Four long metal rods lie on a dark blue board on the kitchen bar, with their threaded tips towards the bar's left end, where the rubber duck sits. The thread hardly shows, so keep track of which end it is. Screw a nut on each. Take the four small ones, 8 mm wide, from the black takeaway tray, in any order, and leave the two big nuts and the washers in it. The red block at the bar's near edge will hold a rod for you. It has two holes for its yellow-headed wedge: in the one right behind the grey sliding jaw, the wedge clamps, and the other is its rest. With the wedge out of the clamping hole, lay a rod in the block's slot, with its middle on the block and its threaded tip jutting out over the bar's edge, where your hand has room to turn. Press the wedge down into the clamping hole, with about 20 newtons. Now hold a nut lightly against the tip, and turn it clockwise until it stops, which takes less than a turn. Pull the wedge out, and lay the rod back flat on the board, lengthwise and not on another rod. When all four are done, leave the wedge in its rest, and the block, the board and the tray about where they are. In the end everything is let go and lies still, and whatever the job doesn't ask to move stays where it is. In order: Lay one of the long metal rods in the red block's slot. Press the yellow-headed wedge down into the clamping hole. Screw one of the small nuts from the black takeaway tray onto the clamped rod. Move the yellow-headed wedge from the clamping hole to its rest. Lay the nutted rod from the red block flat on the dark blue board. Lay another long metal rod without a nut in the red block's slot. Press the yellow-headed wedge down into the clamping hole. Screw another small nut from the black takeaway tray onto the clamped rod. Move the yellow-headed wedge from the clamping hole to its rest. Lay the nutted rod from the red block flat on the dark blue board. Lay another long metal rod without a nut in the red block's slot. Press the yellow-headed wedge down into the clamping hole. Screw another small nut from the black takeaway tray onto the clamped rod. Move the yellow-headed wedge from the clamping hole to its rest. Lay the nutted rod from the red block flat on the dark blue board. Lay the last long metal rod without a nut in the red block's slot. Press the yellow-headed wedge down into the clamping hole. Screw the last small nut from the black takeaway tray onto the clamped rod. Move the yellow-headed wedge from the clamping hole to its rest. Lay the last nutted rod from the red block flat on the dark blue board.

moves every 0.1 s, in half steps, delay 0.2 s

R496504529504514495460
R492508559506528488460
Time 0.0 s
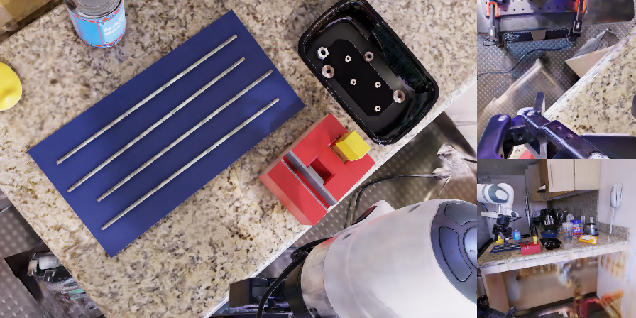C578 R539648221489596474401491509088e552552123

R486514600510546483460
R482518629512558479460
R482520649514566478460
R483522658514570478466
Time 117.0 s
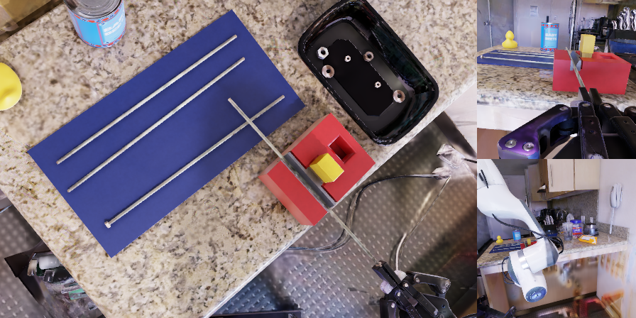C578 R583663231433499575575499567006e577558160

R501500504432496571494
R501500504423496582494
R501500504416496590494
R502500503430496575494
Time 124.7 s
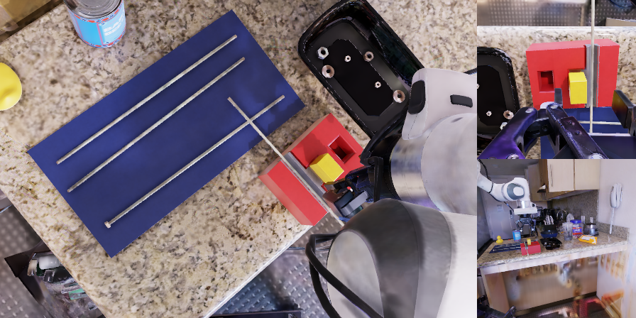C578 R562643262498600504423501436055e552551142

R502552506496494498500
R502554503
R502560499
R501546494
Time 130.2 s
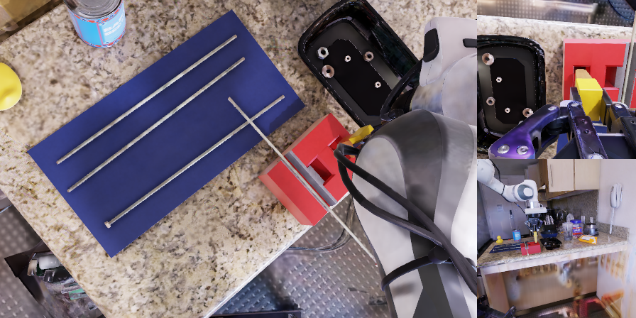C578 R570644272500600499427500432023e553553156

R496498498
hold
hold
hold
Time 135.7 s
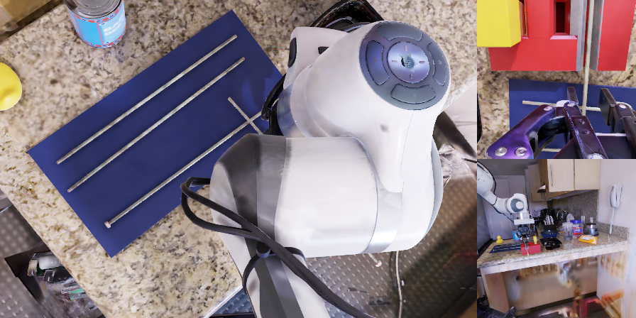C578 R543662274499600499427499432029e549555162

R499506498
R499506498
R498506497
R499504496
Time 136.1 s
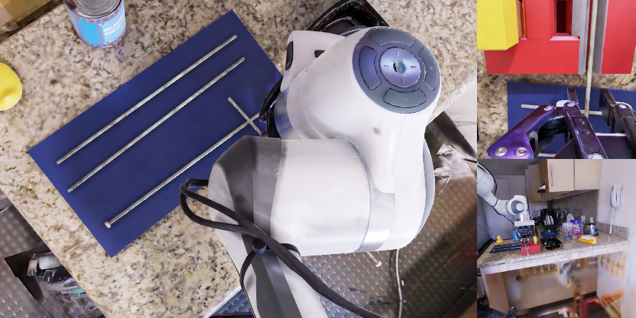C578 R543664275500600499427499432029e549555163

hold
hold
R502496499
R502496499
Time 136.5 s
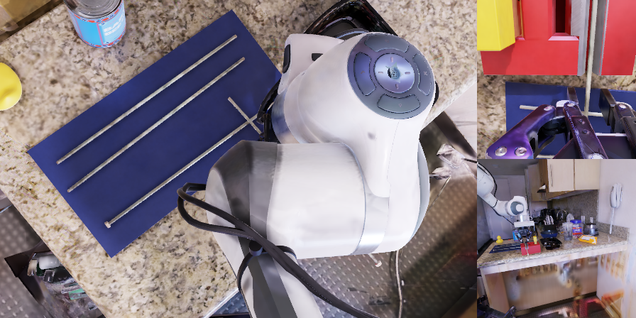C578 R543665274500600500427500432029e549555163

R502496499
R502496499
R501498497
hold
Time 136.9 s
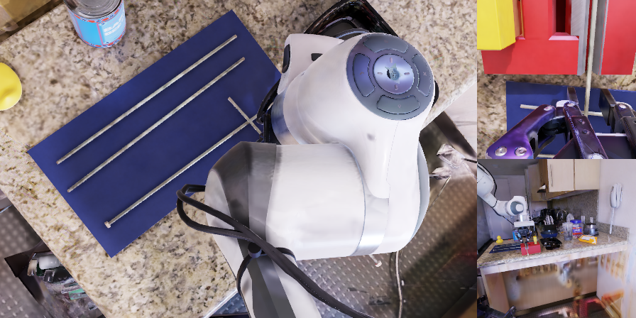C578 R543665275500600500427500432029e549555163

hold
hold
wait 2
R500500500498500501471
R500500500498500501471
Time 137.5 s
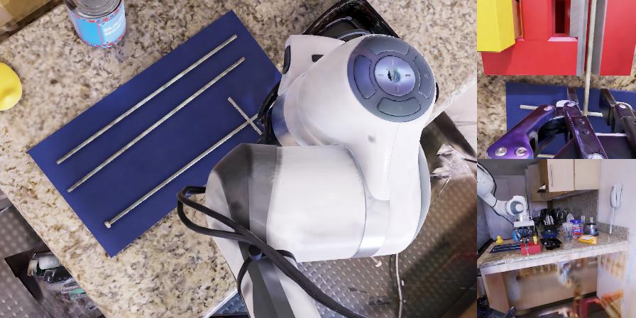C578 R543665274500600500427500432029e549555163

R500500500498500501473
R500500500498500501482
R500500500498500501491
hold
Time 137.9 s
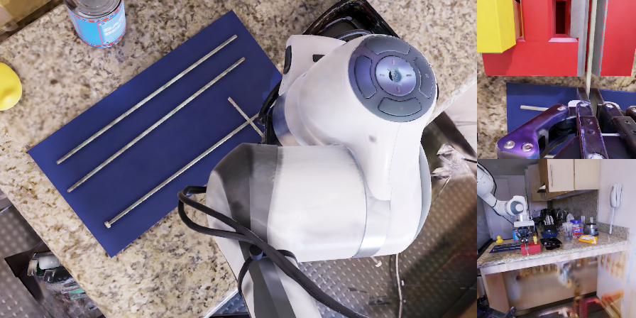C578 R543665274500600500427500432006e549555163

hold
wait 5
R496474501
R496446501
R497420502
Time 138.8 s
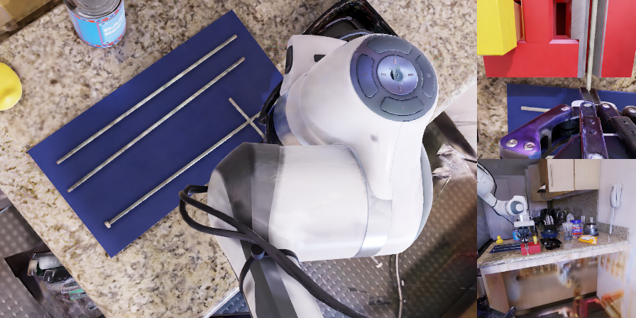C578 R543665274500600500426500432003e549555163

R497402502503502501497
R490418510503524501497
R483440517504546499497
R475472524503566501497
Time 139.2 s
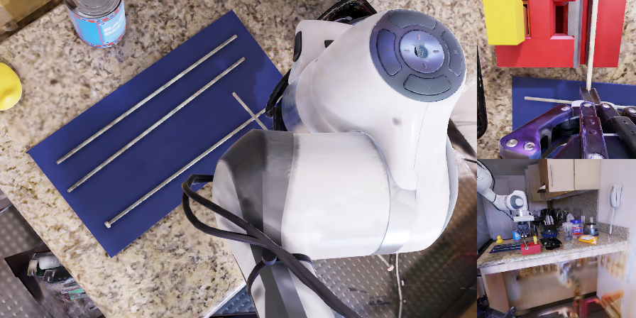C578 R543655274500600498426499433003e549554161

R472496529503578501496
R470508533502582499496
R468516539502586499496
R468516542502586499496
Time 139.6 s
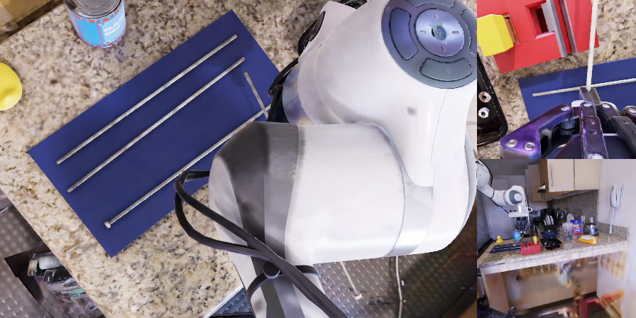C578 R540649276500600499409499459003e549554160

R470516545502588499496
R471516547502588499496
R471516547503588498496
R471516547503586498496
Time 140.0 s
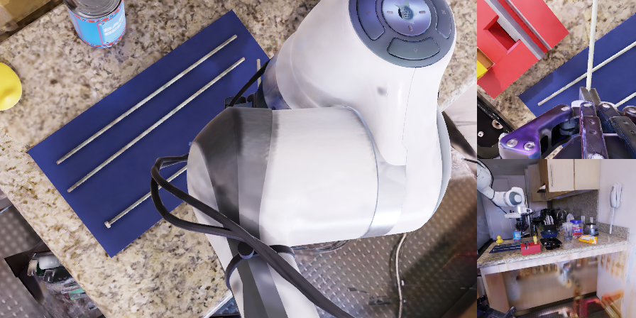C578 R536650279499600499400499503003e548555163

R471516547503586498496
R474514547503586498496
R474514547503588498496
R481538542502574496496
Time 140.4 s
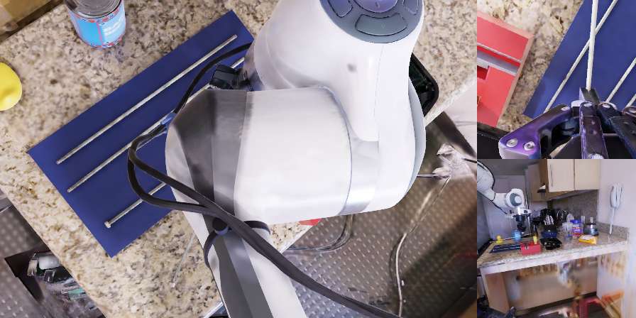C578 R531652283499600498411500545003e547557168

R486562539502562496496
R494586533502540496496
R501602529505522497496
R503594522505510497496
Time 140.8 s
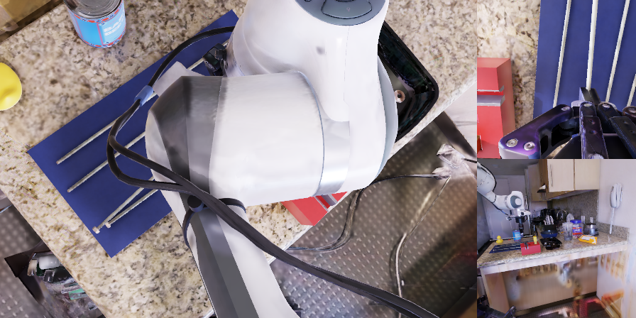C578 R527657286499600498433501574003e545559172

R504582517505506497496
R504558512506504498496
R502542510506504498496
R504524509506502498496
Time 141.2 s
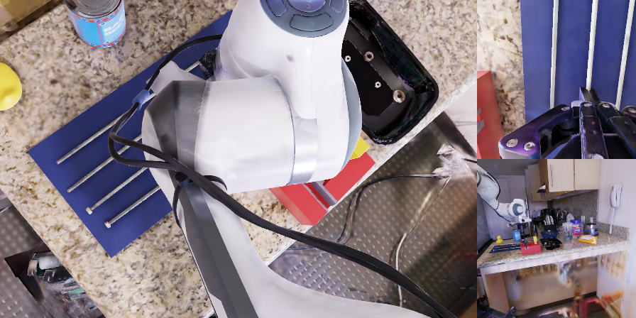C578 R527670288499600497437502578003e544562178

R503514508506502498496
R503510508506502498496
R503508508506502498496
R503508508506502498496
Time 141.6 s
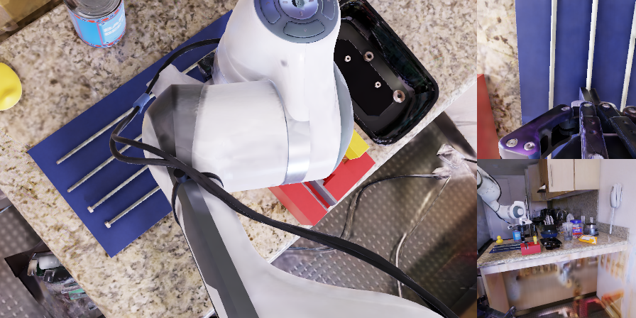C578 R527673288499600497437502578003e544563179

R503508508506502498496
R503508505506502498496
R502506503
R503502501
hold
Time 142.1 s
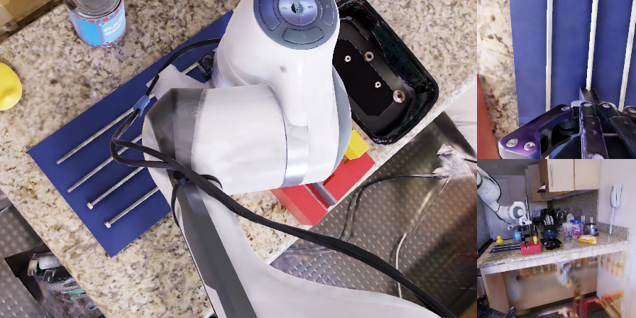C578 R527674289499600499438500578003e544563179

hold
hold
hold
hold
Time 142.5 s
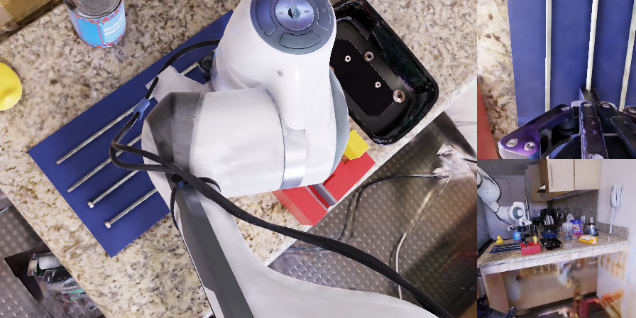C578 R527674289500600500438500579003e544563179

hold
hold
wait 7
R500500500500500500522
R500500500500500500522
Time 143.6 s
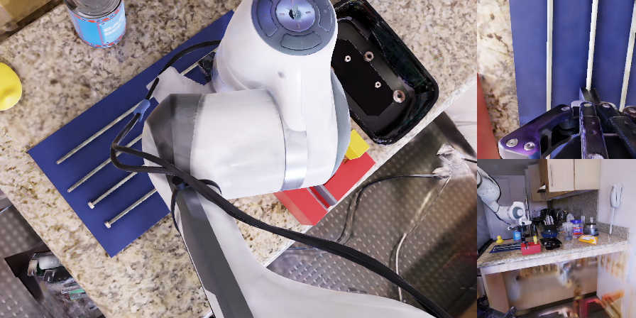C578 R527674289500600500438500579003e544562179

R500500500500500500520
R500502500500500500512
hold
hold
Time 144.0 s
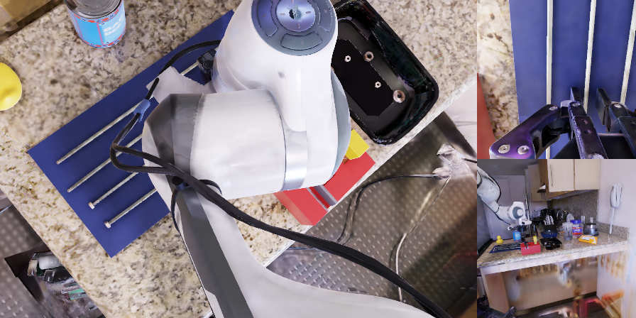C578 R527674289500600501438499579023e544562179

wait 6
R497484502
R493466505
R477466516
R463472523
R457482525497498499500
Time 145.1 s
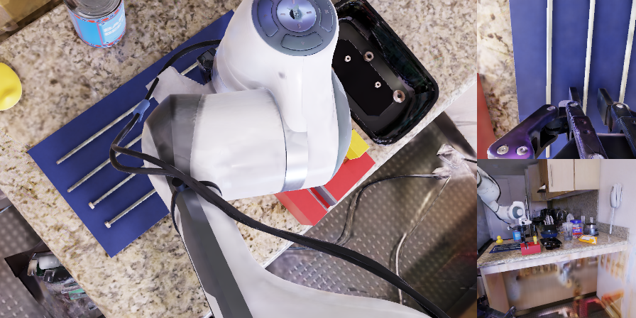C578 R527672290500600501438499579025e544562178

R466492521
R472508522494498499500
R479518522494500499500
R482522523494500499500
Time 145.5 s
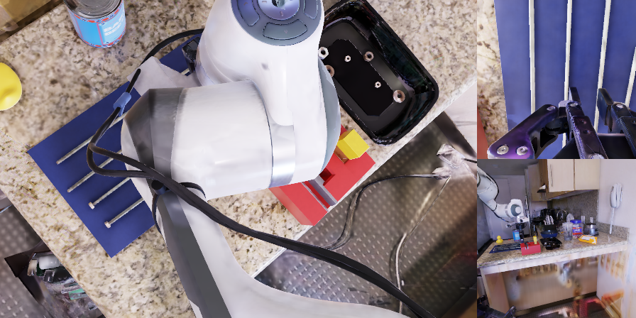C578 R522668292499600503438497578025e543562178

R480522521494500499500
R484518519
R487518516
R490520514
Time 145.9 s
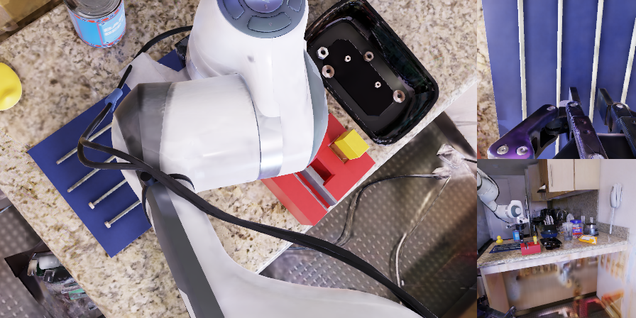C578 R520671293500600502437498578025e542564180

R493522515
R493518515
R493514515
R494510516
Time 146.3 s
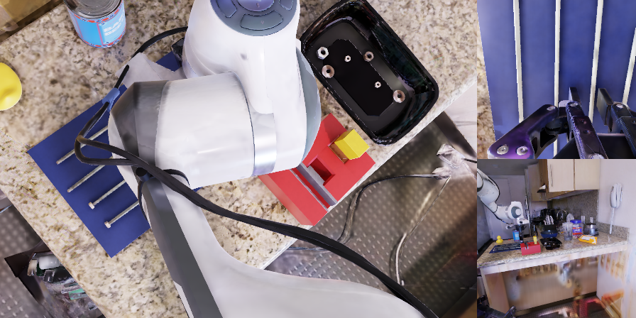C578 R519673293500600501437499578025e541565182

R493506517
R493506517
R493506517
R495506513
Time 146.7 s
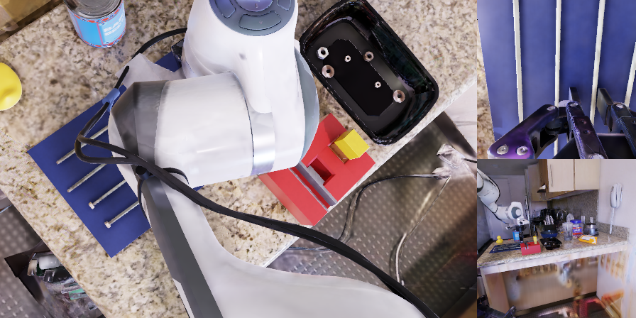C578 R519674293500600501437499578025e541565182

R496506508
R498502504
hold
R502502496
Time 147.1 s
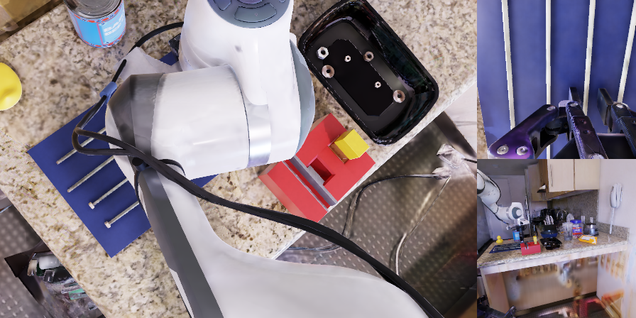C578 R518674295500600501437499578025e541566184

R503502493
R503502493
R503502493
R503502493
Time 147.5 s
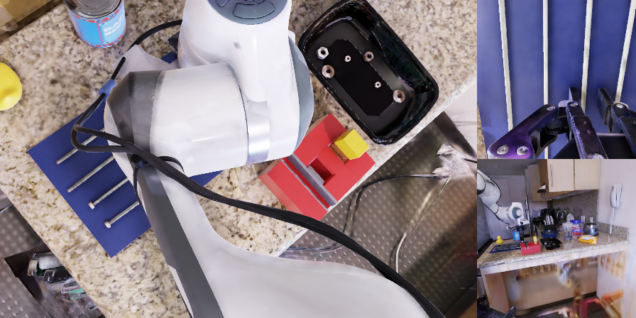C578 R518674295500600501437499578025e541566184

R501502494
R501502494
R502502496
R502502496497500499475
R502502496497500499475
R502502496500500500477
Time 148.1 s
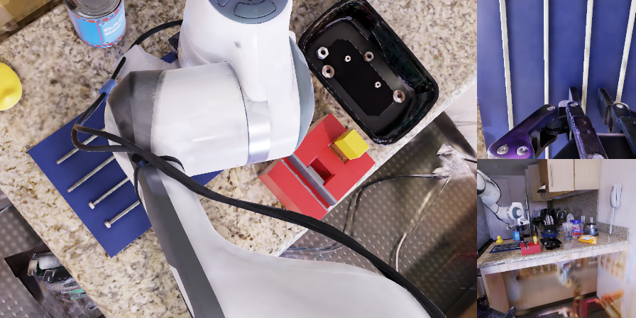C578 R518674295500600501437499578024e541566184

R502502499500500500486
R500502500500500500495
hold
hold
